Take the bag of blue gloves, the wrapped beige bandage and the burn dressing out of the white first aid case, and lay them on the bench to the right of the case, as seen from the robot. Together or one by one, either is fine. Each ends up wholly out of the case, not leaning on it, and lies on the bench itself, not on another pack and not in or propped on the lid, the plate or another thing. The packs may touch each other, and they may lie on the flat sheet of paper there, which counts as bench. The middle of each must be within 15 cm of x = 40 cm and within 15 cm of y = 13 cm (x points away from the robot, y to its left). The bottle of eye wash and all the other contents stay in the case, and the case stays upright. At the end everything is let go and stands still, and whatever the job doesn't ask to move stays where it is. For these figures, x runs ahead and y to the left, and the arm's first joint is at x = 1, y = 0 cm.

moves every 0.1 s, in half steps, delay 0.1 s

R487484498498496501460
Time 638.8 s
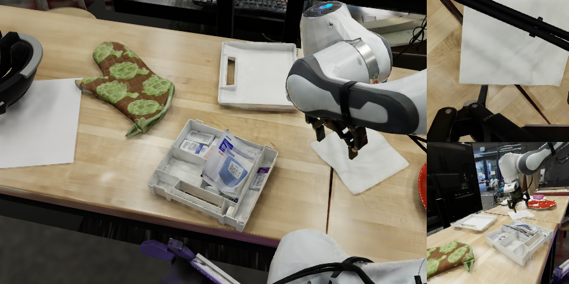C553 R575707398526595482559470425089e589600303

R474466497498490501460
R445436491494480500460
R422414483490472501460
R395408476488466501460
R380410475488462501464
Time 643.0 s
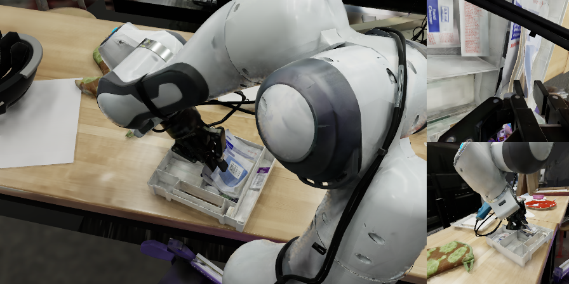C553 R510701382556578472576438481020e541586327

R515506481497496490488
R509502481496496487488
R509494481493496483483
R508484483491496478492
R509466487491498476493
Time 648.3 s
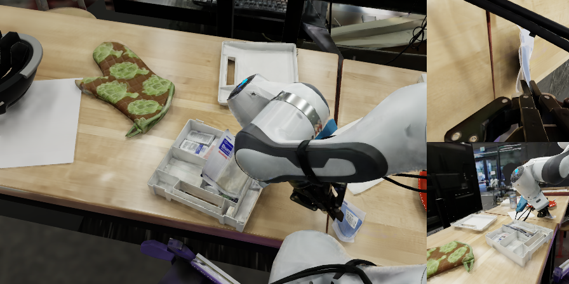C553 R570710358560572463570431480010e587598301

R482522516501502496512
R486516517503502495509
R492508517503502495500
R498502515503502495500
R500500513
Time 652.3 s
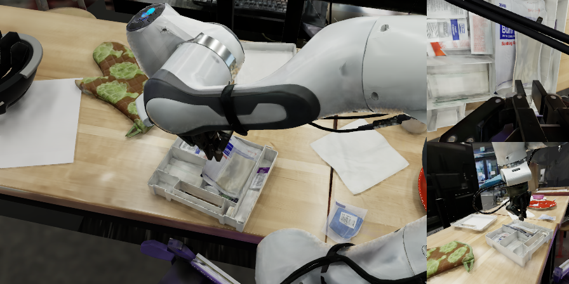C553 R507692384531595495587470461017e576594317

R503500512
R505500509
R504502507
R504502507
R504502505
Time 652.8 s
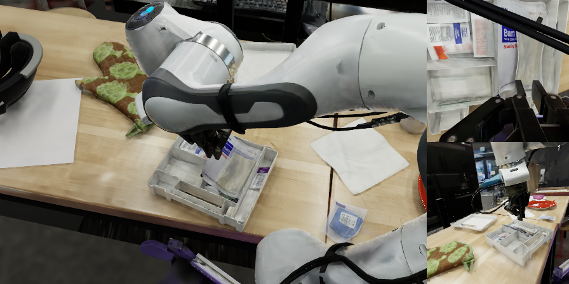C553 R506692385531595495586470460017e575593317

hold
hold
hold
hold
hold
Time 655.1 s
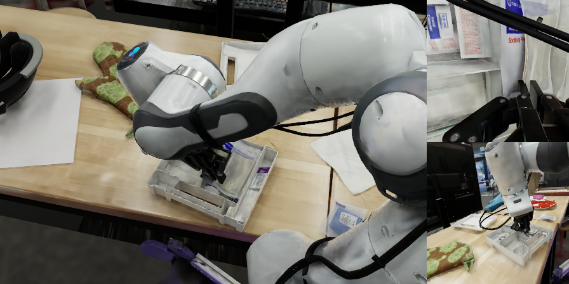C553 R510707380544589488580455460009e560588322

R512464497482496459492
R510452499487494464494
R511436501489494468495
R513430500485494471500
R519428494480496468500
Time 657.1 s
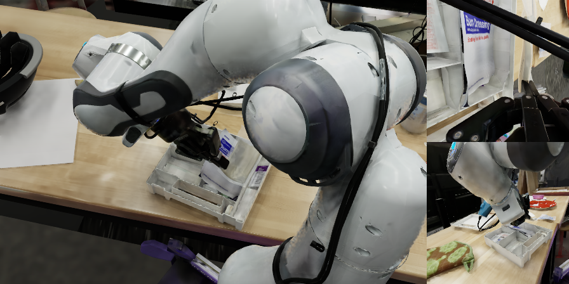C553 R512692379573564475558423473002e537587329

hold
hold
hold
hold
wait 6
R499502498
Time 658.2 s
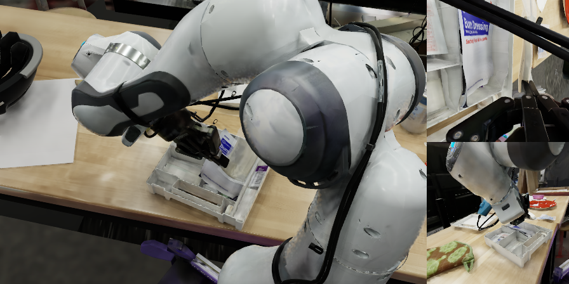C553 R512692379573564475558423473002e537586327

R499504496
R519504501
R540504503
R584506509
R605508511
R601510510e495476433
R617512510e547490461
R631514512
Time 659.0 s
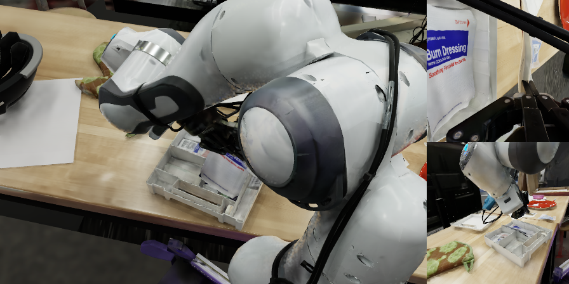C553 R526690381573563474558423473002e538583320

R645518518
R654522520503500510499
R652524520504500513499
R649524519504500515499
R640540517504500515499
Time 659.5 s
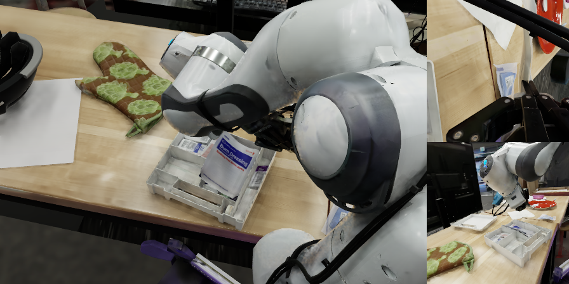C553 R556691385577559474553419475002e551584317

R635554519506500515499
R614578521508498512499
R600598521507498510499
R568598518507498508499
R542590517506496507499
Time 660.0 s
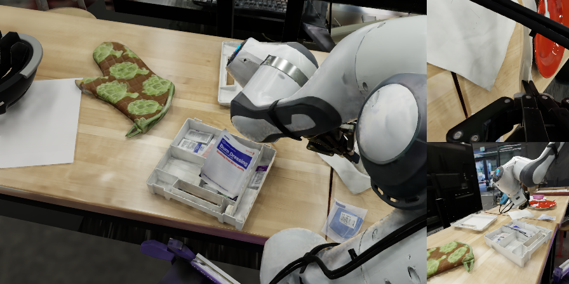C553 R583700387574561473556421474002e566588315

R511574516506496507499
R492564515508496506499
R483548513508498506499
R481538514508500506499
R479532512508500506514
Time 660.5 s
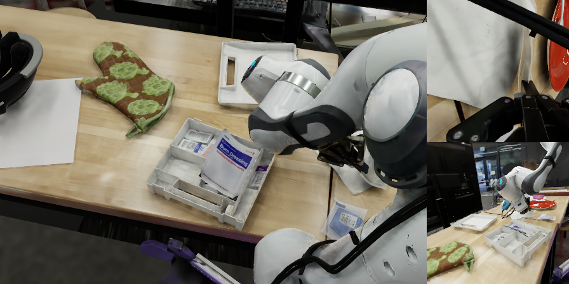C553 R589709387575561474556421476002e569590319

R477528515510502505513
R472530519510502505523
R468530520510502505513
R472528519508502506512
R475526516508502506500
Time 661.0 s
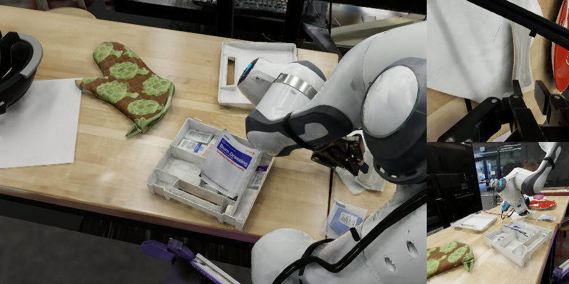C553 R587711388575561474557421476025e569591321

R483524513508504506500
R484522511508504506500
R486522510508504506500
R484520511508504506500
R486520508506502505500
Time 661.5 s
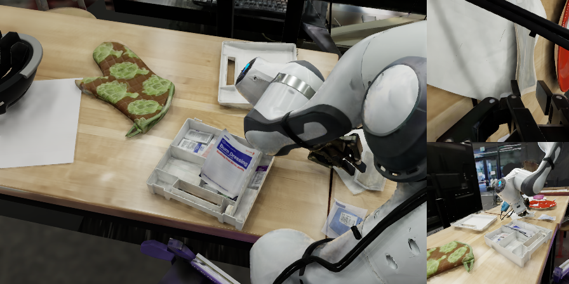C553 R586712389574562475557422475026e569592322

R490516507
R495510504
hold
hold
hold
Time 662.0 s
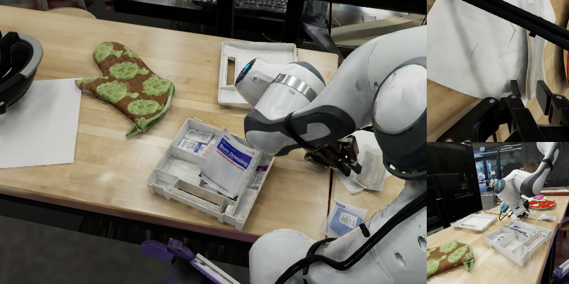C553 R585714390573564476558423473026e572593323

hold
R487478504
R473458508
R465410508500502506500
R466368499498506509500
R443356498497506511500
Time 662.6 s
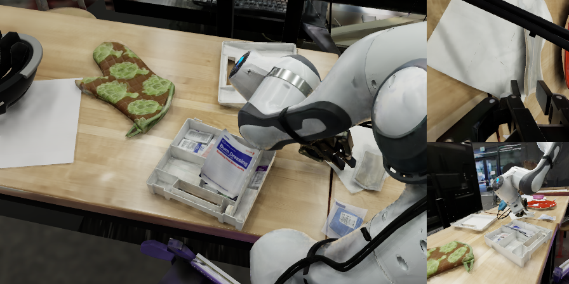C553 R580709392572566477560425471026e571593322

R422368496495506512500
R380420497493504510494
R352460499492504509494
R340486503493502504495
R335494506494504500500
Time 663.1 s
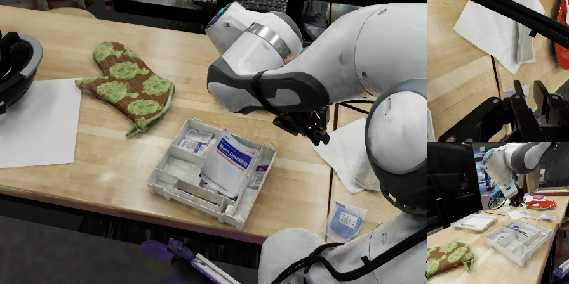C553 R560693394563574476567433469020e565588317

R335494513497506497500
R337492520499506498500
R338490524502506499500
R337490520501508504500
R348496515498510507500
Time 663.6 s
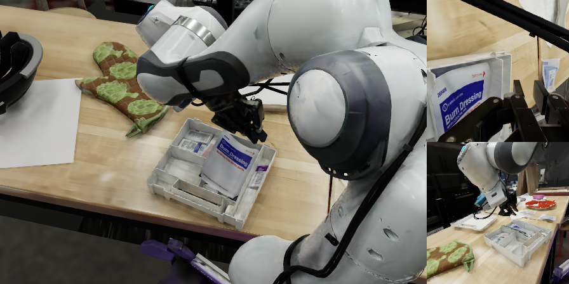C553 R528694398563574476568433470020e549588330

R357504510495510510500
R390508507493510510500
R414508504492510509500
R450502500492510507500
R475496499493508504500
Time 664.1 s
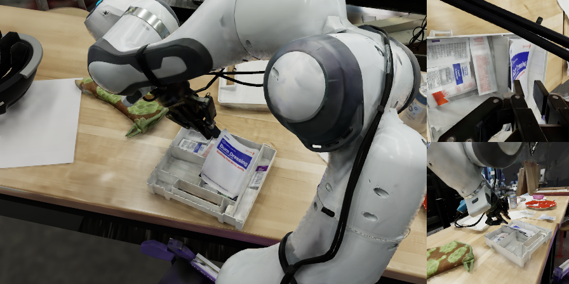C553 R505695400560576477569435468020e543595342

R491490498493506504500
R497488497495506504500
R498486494496504501500
R498486492
R498488492
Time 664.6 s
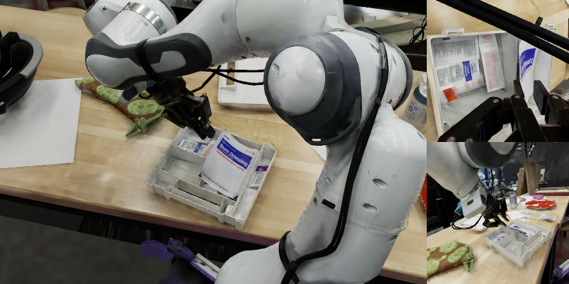C553 R503696401559577474569436467020e544598346

R498490494
R499492496
R501494498
R502496499
R502496499
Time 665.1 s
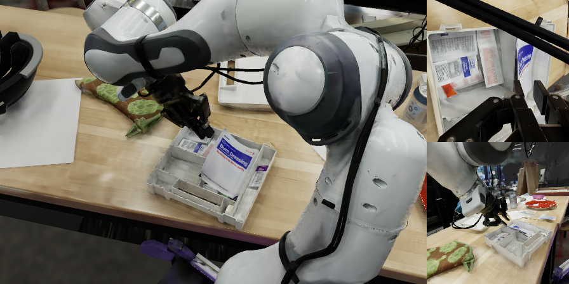C553 R503695400558576472569436467020e543598346

R502496499
R502496499
R504496499
R504498499
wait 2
R502502499
R501504498
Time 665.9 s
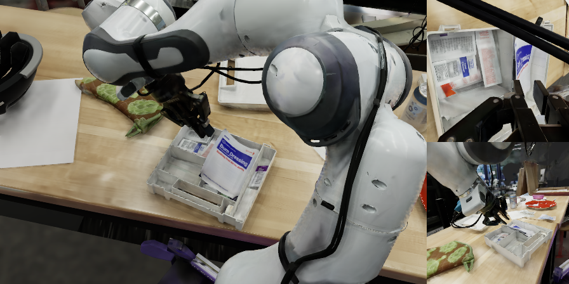C553 R503694400558576473569436467020e543597345

R501504498
R506520500496500493500
R509538504494498485500
R513548502493498483500
R515554502494498485500
R518546503497500490500
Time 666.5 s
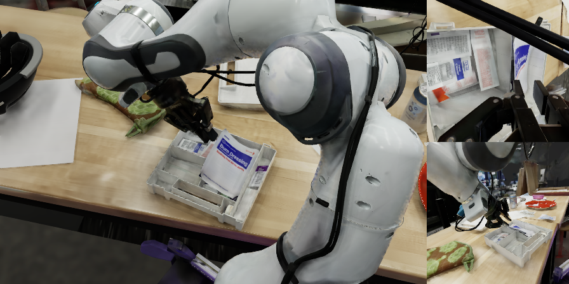C553 R505697398563572470566431470020e542598347

R521538502500500494500
R524526503
R521520502
R518516503
R512512507
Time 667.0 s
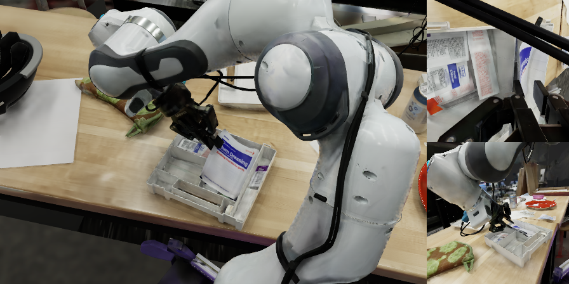C553 R508701397565569468564428473020e542600349

R509512508506500498500
R505510509506498498500
R501508510506498498488
R498506513506498498488
R498502513506498498484
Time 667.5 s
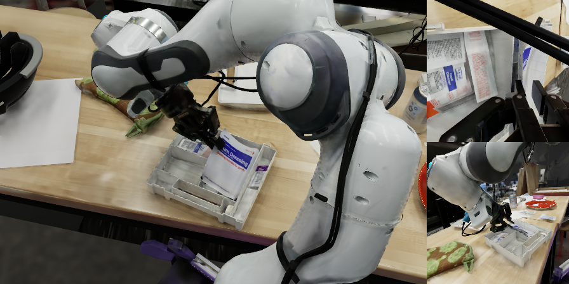C553 R509701397565569467563428473012e542600349

R496498514506498498493
R498482513505498494494
R498464513504498491500
R502440514501500489500
R502420514500500485500
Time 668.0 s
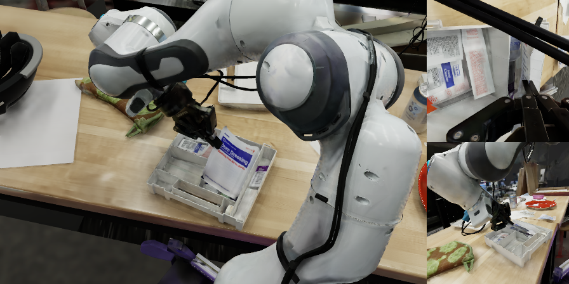C553 R509699396566568467562427473001e542599348

R513420509501500489499
R519428501500498494499
R516452499
R513472500
R508488500
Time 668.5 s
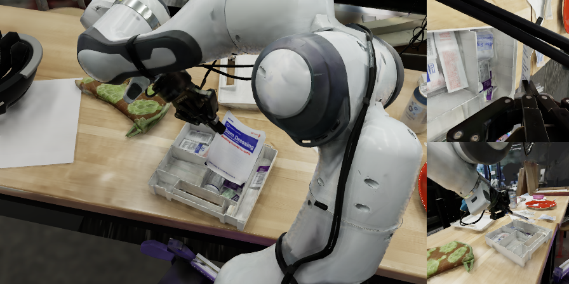C553 R511687397570564468558423473001e540597345

R506498500
R506502498
R506502498
R504502499
hold
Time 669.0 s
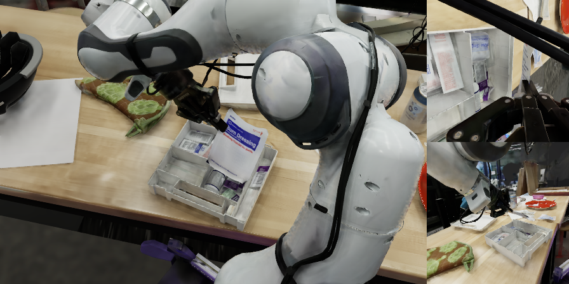C553 R512686397570564468558423473001e540596344

hold
hold
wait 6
R519504509
R539504518500496500500
R578506533500492500500
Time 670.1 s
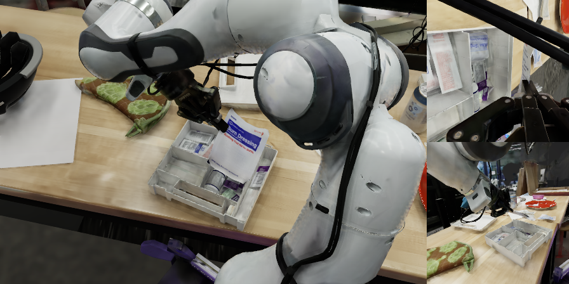C553 R512685397569564467558423474001e542596343

R612506549502488499500
R640506559504484499500
R654504563504482499500
R656516563506480498500
R651528560505476496500
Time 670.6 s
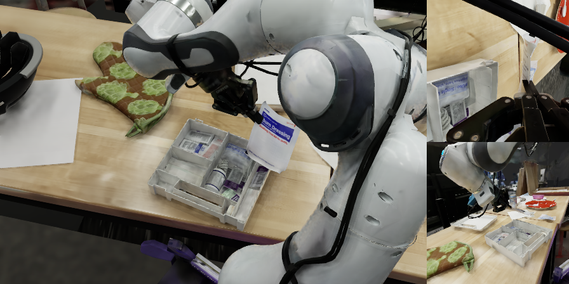C553 R534688405570565469561424477001e549595341

R628554552505480496500
R607576544505484494500
R575582534503490497500
R546582528503492497500
R521570523502494499500
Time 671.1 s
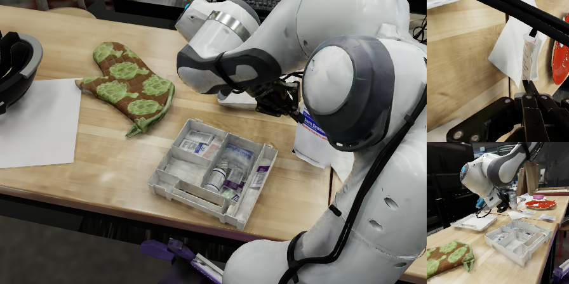C553 R556698412572564475561423481001e556595339

R506558521504494499500
R495540518506496498500
R491524519508496498500
R489520518508496498514
R489524520507496496514
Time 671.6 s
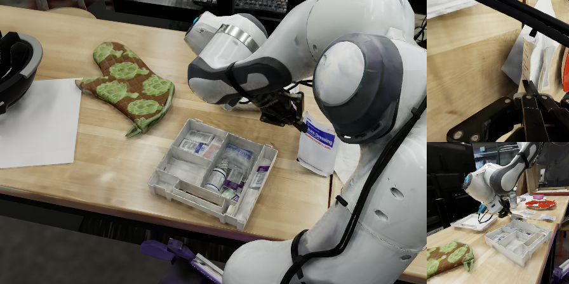C553 R558706413572565474562424483002e560599343

R483534522507498496522
R480544523507498496513
R481540522506498498512
R486530523506498498500
R492518523506498498500
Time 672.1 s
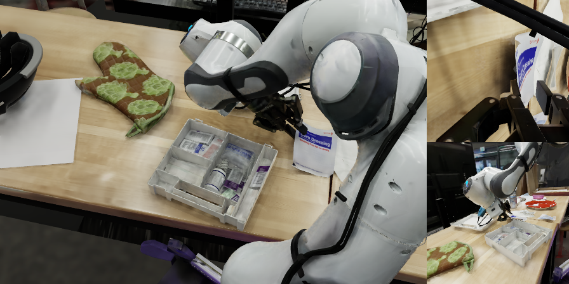C553 R556710413573564475562423483026e559601345

R495510524508500498500
R495508524508500498500
R494508523508500498500
R495508518
R495508512
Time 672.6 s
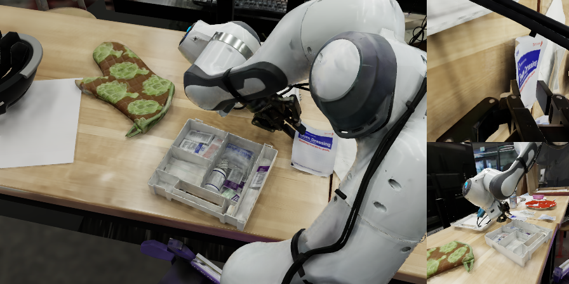C553 R556711414573564477561423482027e559602346

R498506507
hold
hold
hold
hold
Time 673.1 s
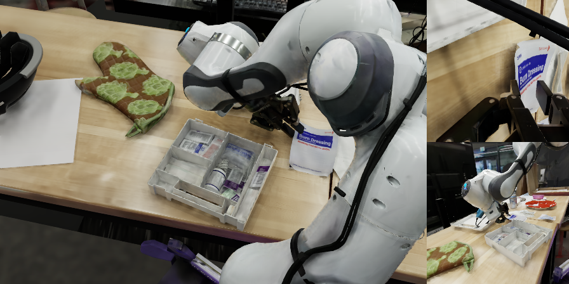C553 R555712416573564477561423481027e559603347

hold
R496482499
R492466500
R488432501498500501516
R487400500498500501516
R493382492496500499532
R499376484494500500523
R504394478494500500528
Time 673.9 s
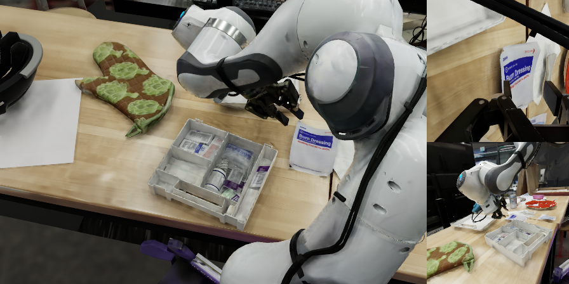C553 R553702419573565480562424479046e557600345

R507414475493502498521
R509442472491502498512
R507464473492502500500
R505478474492502500500
R505484474492502500500
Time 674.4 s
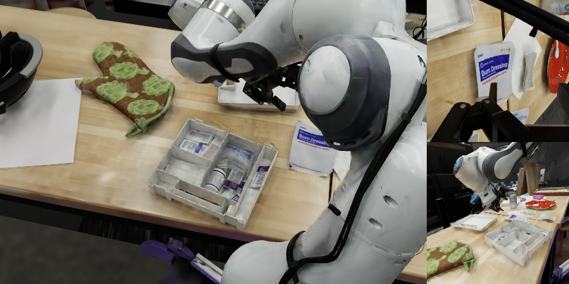C553 R553691419574565481561424479070e554595339

R505486474492502500500
R503486474492502500500
R504486478494502500500
R504488484
R503492489
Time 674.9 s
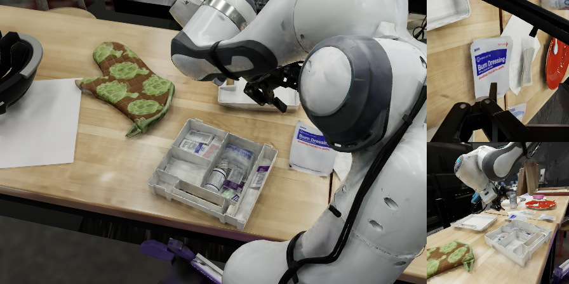C553 R553690417573565478562424481070e554595339

R502498493
hold
hold
hold
R499502504
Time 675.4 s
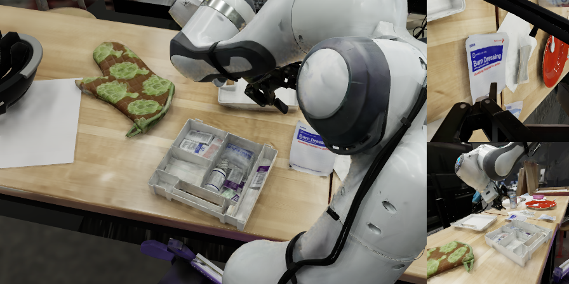C553 R554689416574564477561423481070e554594337

R499502504
R499502504
R499502504
R499502504
R499502504
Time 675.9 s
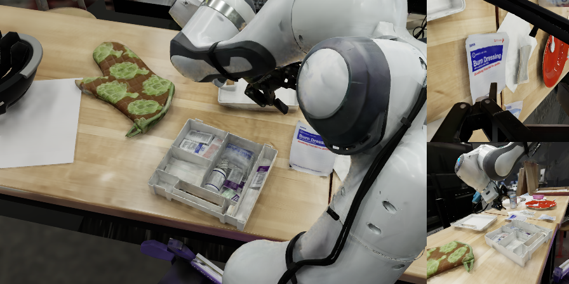C553 R554689416574564477561423482070e554594337

R499502504
R499502504
R499502504
R499502504
R499502504
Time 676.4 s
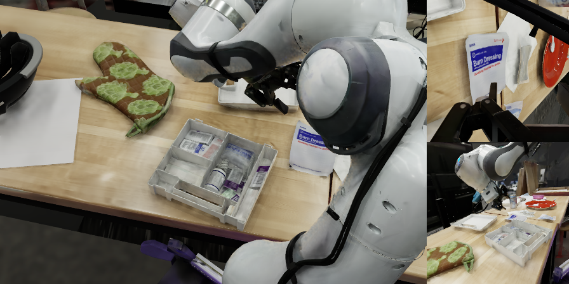C553 R554689416574564477561423482070e554594337

R499502504
R499502504
R499502504
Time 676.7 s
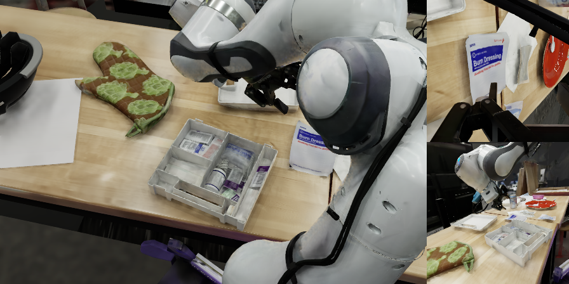C553 R554689416574564477561423481070e554594337

done
